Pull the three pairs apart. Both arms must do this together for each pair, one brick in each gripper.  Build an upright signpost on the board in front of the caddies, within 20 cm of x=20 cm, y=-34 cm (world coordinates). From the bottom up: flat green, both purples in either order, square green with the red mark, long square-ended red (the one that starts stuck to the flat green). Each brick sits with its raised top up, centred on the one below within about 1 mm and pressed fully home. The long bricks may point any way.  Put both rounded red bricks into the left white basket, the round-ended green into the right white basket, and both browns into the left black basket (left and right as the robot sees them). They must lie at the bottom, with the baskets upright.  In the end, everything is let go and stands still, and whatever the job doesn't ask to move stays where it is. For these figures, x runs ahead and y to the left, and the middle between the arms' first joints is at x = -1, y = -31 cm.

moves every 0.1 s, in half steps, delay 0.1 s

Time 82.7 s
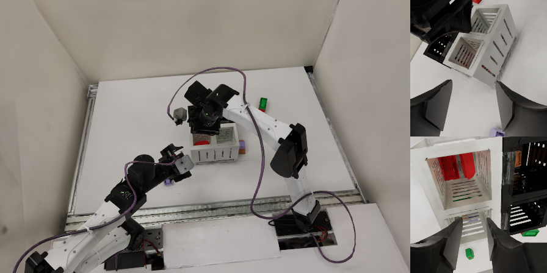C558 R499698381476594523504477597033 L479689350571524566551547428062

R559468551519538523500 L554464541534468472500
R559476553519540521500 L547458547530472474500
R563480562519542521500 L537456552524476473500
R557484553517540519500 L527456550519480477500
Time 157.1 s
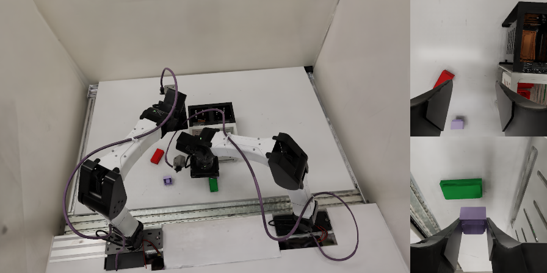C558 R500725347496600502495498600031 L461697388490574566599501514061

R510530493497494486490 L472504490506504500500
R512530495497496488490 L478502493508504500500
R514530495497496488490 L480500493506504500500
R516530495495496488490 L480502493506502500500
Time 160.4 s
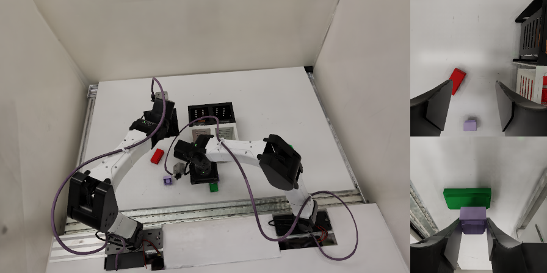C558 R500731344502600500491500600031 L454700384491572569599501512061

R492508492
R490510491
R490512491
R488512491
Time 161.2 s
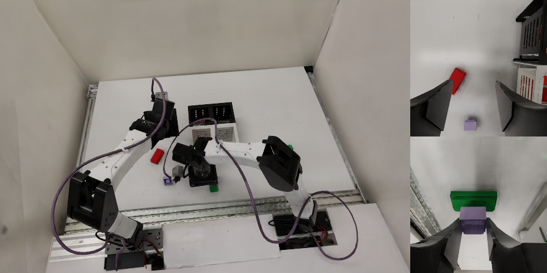C558 R499731342502600500489500599031 L454700384491572569599501512061

R494512500
R494512500
R494512500
R496512500
R498510498
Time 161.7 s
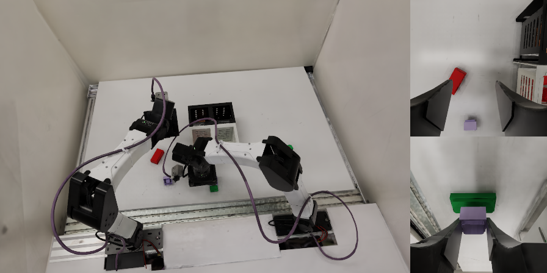C558 R498731342500600501491499600031 L454700384491572569599501512061

R500510498
R502510498
R502508498
R502504500
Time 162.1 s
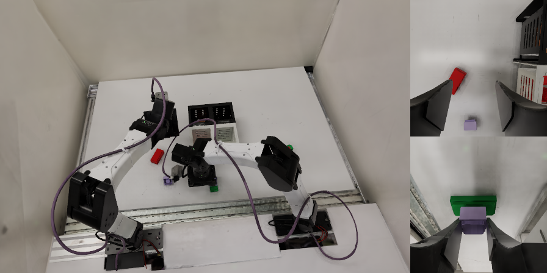C558 R498733342501600501492499600031 L454700384491572569599501512061

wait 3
R502504500498500498490
R504508498498500496490
R504512498
R504514498496500494490
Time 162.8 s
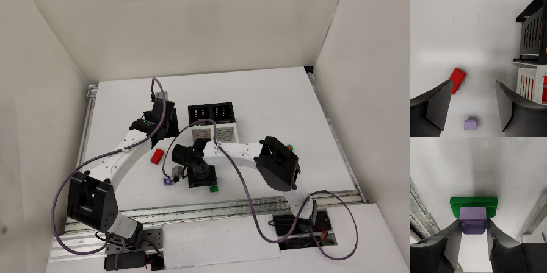C558 R498734342502600500492500600031 L454700384491572569599501512061

R504512498
R504512498
R504516498496500494490
R506518498496500492490
R508524496496500494490
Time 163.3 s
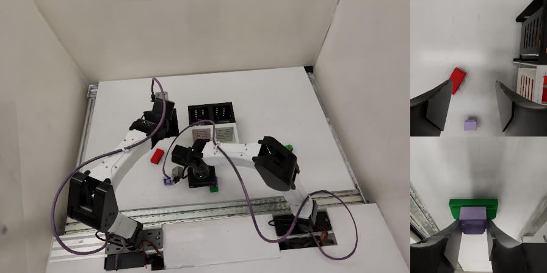C558 R499735342503600500492500600031 L454700384491572569599501512061

R506524496
R506524496496500498490
R508524496
R508524498
R508524498
R508524498
R508524498
R508524498
R508524498
R508524498
R508524498
R508524496
R508524496
R508524498
R508524498
R504510498498500500517
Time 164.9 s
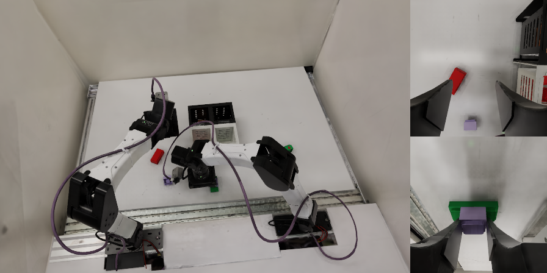C558 R499735342504600500492500600031 L454700384491572569599501512061

R500498500500500500517
R498498500500500500515
R494492504
R494474502
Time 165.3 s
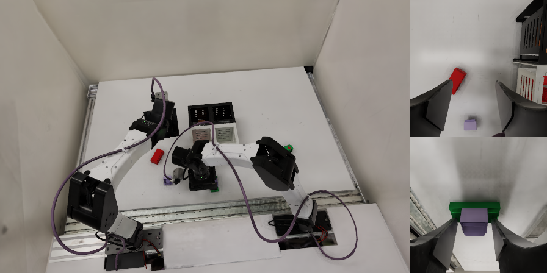C558 R500736342505600500492501600047 L454700384491572569599501512061

R494458502
R492442504
R494432504
R496436500
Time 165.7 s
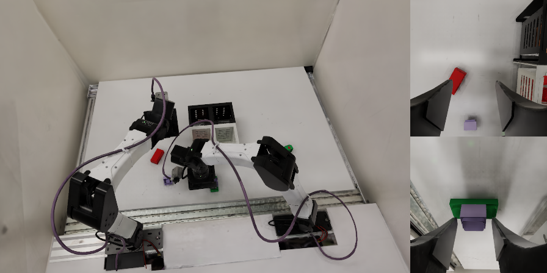C558 R499733342504600500492501600047 L454700384491572569599501512061

R500442500
R500448498501494514500
R498450500505488526500
R494448500506482540500
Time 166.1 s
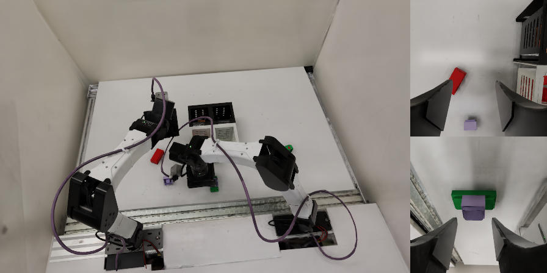C558 R499730342505600499492501600047 L454700384491572569599501512061

R484442503509476553500
R469440508511472563506
R461446512510470565506
R461450516510468567506
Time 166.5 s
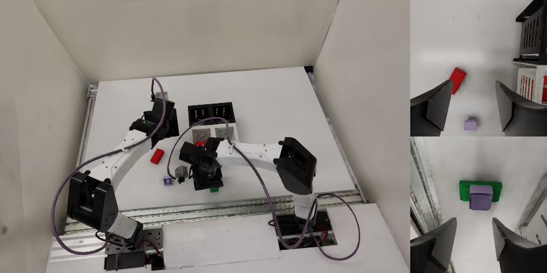C558 R501726340489599501483497599050 L454700384491572569599501512061

R459452516510468567500
R457450516512468567500
R453446513512466569500
R451444513512468565500 L499516476
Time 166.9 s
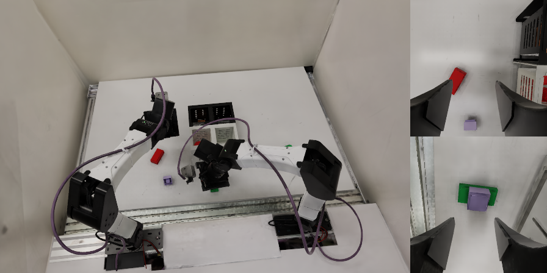C558 R501724340466594501474490596054 L454700384491572569599501512061

R453444513513470563500 L501534450500498500500
R455444512513472557500 L500546430
R457446510513474555506 L504540426
R460444508513474555506 L508534434508494496500
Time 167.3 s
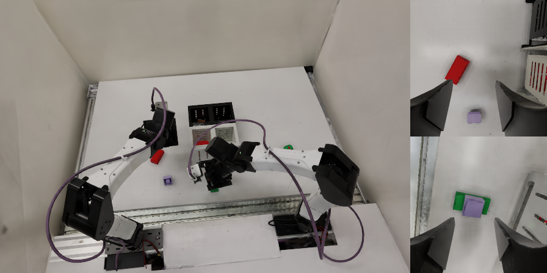C558 R499722340447585498467482593054 L452707375490575566599503512061

R462442508513474555505 L505534438508492496500
R463440508513474555500 L503538438508492496500
R463438510515474555500 L502540436506490496500
R463438508515474555500 L500540436506490498500
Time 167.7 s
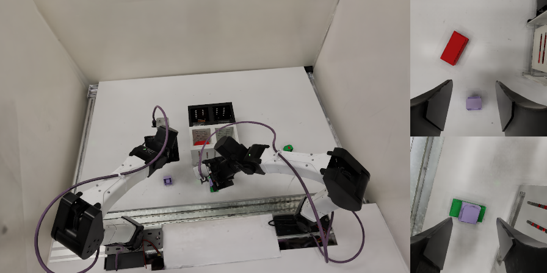C558 R498721341434575495464474590059 L453713363490574566599503511061

R466438506515474555500 L500540436506490498500
R466434506515474555500 L500542436506490498500
R468434504515474553500 L497542440506490498500
R468434504515478547500 L496530458506490498500
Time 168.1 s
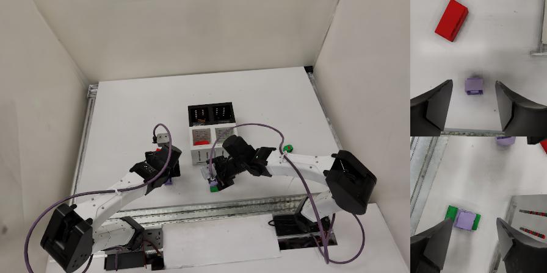C558 R497720341423564491462467587059 L454720352491574566599502512061

R470432502517474551500 L493516480506490500500
R472430502517472557500 L492506496504490500500
R474428503518468565500 L492502502504492502500
R474424503520466569500 L492502500502494502500
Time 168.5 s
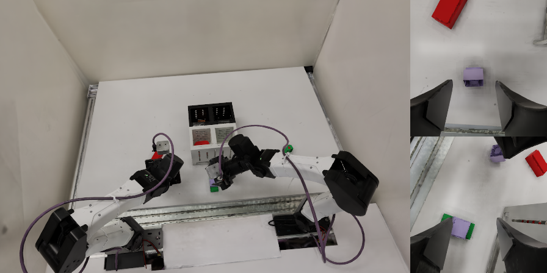C558 R495718341415551486462460583059 L454723348490573567599500514061

R472420500522464573500 L492504500502494504500
R472422498524462573500 L494504500502496504500
R474430497522464571500 L494504498
R478428493522464569500 L496504498
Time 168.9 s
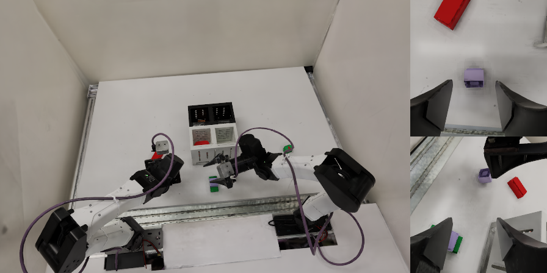C558 R493715342407528478466447578059 L454722348489572568599500516061

R474428491521470557500 L496504498
R477426489520478545500 L498504500
R477430489518484535500 L498504498
R480440491517488527500 L498504498
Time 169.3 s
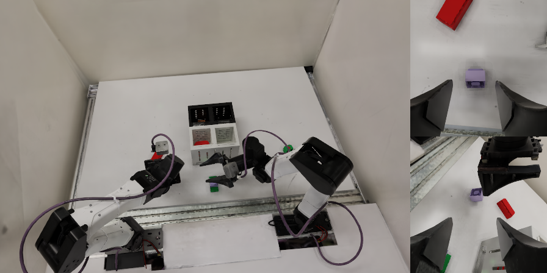C558 R490711342405509469470438572059 L453722348488572569599501517061

R479458489511490521500
R479466489509490517500
R482468493507494514500
R486468499507496512500
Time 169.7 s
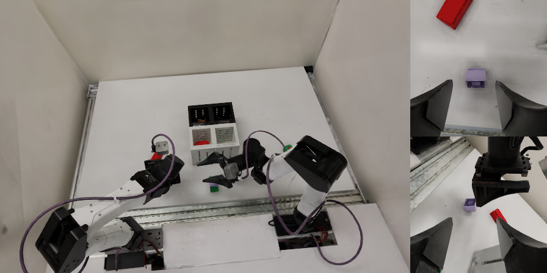C558 R488709340406504466472434570059 L453723348488572568599501517061

R490468501507496510500
R492470504508498508500
R492472504508498508500
R492474504508498508500
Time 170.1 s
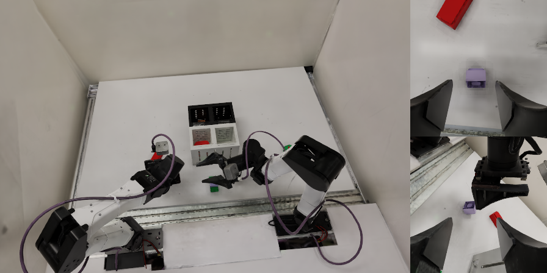C558 R487708339406502465472434570059 L453723348488572568599501517061

R492474504508498508500
R496480502506498506500
R498488500
R500494498
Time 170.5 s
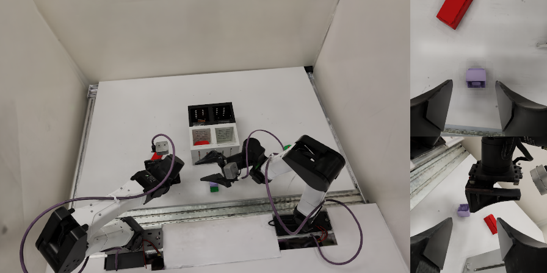C558 R486705340406501465474431568059 L453723348488572568599501517061

hold
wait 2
L502508500
L502518502500498500500
L502526502
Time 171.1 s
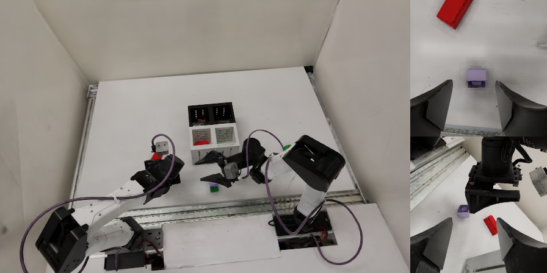C558 R486705340407500464474431567059 L453723348487572568599502517061

L506526506502496496500
L509520511504496494500
L513518515506496492500
L513510515508496492500
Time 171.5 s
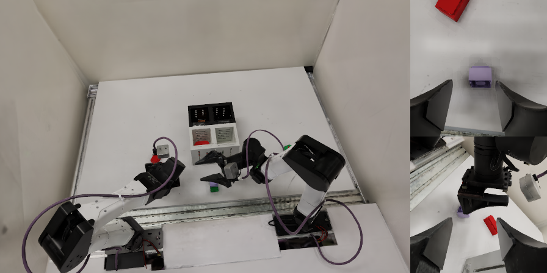C558 R486705340407500464474431567059 L452729346485574566598505517061

L511510513508496492500
L511506513508496492500
L511506513508496492500
L511508513506498494500
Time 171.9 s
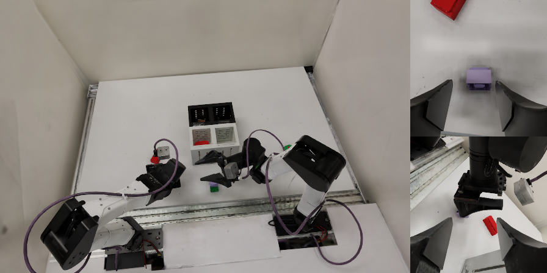C558 R486705340407500464474430567059 L452731347485574566598504517061

L509510513506498494500
L509510513506498494500
L509506511506498494500
L509500511506498494500
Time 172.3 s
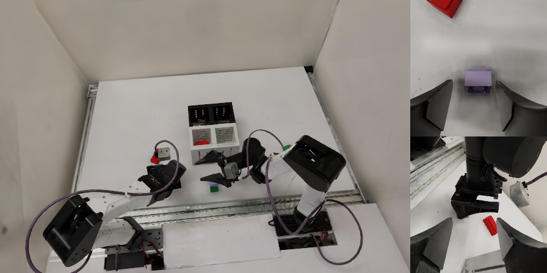C558 R486705340407500464474430567059 L452734347485574565598504517061

L509494513508498494500
L509494511506498494500
L507494510506498494500
L508494508506498496500
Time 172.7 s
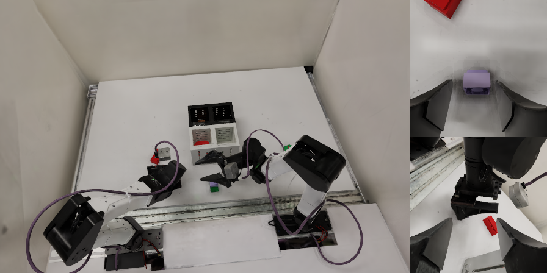C558 R486705340407500464474430567059 L453734347486574566598503517061

L506496506
L502498502
hold
hold
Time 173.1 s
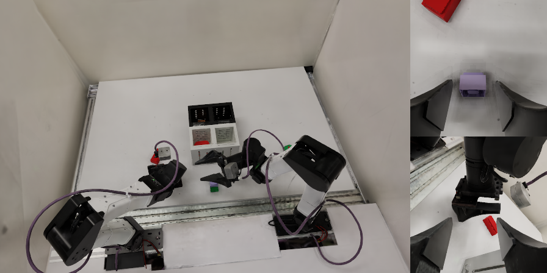C558 R486705340407500464474430567059 L454734348487572568598501518061

hold
hold
L498500500498500500460
L498500500498500500460
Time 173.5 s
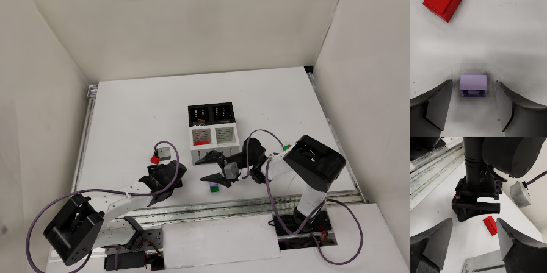C558 R486705340407500464474430567059 L454734348486572568598501518056

L500500500498500500469
L500500500498500500490
L500500500498500500490
L500500500498500500490
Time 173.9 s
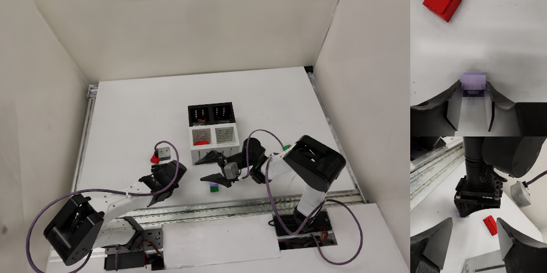C558 R486705340407500464474431567059 L454734348486572568598501518031

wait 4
L504476498
L506452498
L514442497501512488490
L524438499505524474490
L532448494508534464490
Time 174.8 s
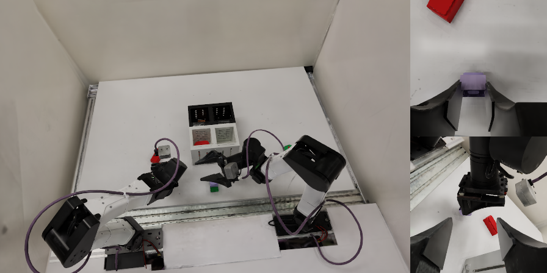C558 R486705340407500464474431567059 L454729348488573567599500517031

L535460490506542462490
L539476484504548464490
L545480484504552464490
L553472487506554462490
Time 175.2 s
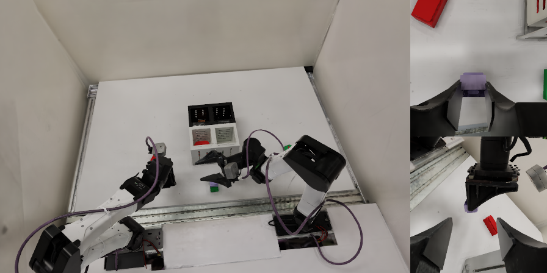C558 R486705340407500464474431567059 L457723347511571569598481503031

L559466489510556459490
L561462489512556457490
L561462487514556457490
L563456487515558455490
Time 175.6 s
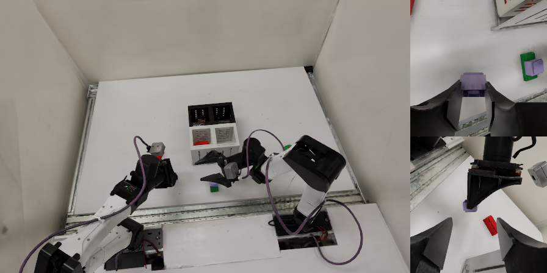C558 R486705340407500464474431567059 L461720345536567565592464486031

L563452485517558455490
L563450485519558453490
L561450483519558453490
L559452481519558453490
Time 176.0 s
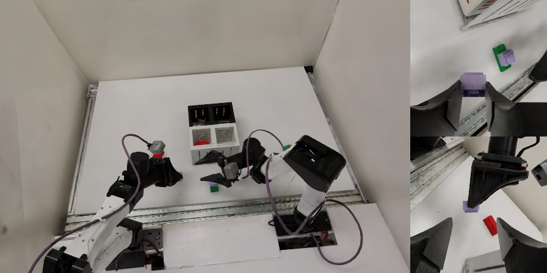C558 R486705340407500464474431567059 L467716344560556557579447469031

L557448479521558451490
L555444479523558451490
L553440477525558451490
L551438477525556451490
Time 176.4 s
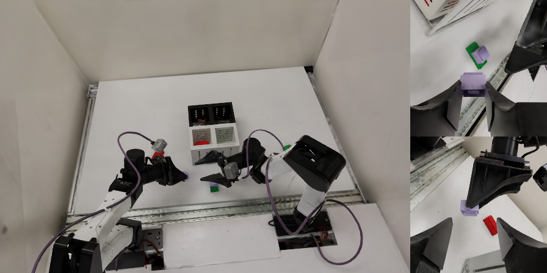C558 R486705340407500464474431567059 L473712343580541543559433455031

L547436475525556449490
L535446476522542461490
L521456479520530473490
L511462481519520483490
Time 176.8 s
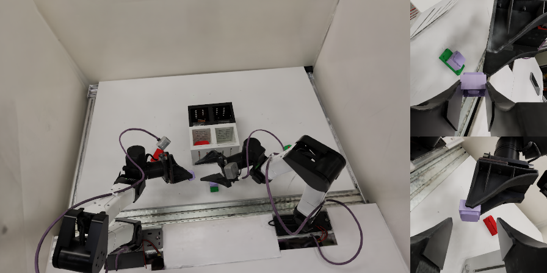C558 R486705340407500464474431567059 L479708342593523528536426443031

L505472484515514489490
L503482484511510491490
L501488486508508492490
L501490488508508494490
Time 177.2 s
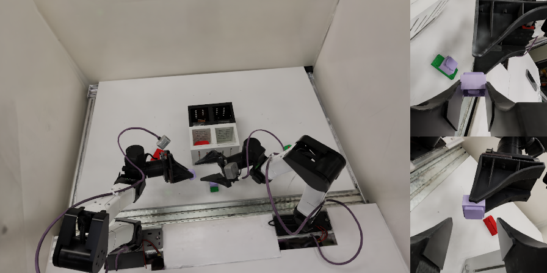C558 R486705340407500464474431567059 L480705341595518525529427438031

L500492492506504496490
L500494496
hold
hold
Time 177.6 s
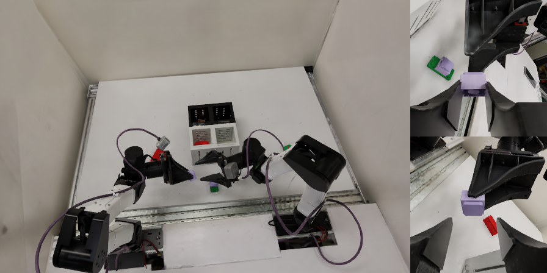C558 R486705340407500464474431567059 L480703340596515522526428435031

hold
L500504502
L500504502
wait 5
R494498496
R490498491500502502500
R485498487
R481498489
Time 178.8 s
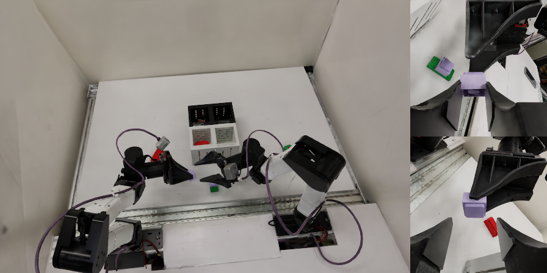C558 R486705338407500463473430567059 L480703340596514523526429435031

R480498495
R480498501500506502500
R482500505500506502500
R482502505498506500500
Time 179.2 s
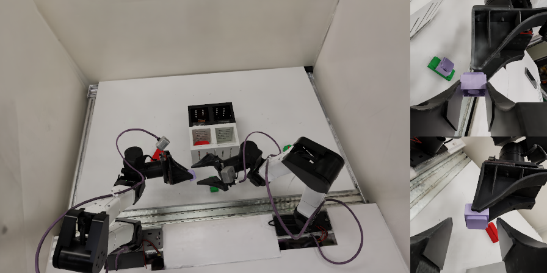C558 R483704336407500463474430566059 L480703340596515523527429435031

R482506503
R484508503
R488512505496504498500
R494516508496504496500
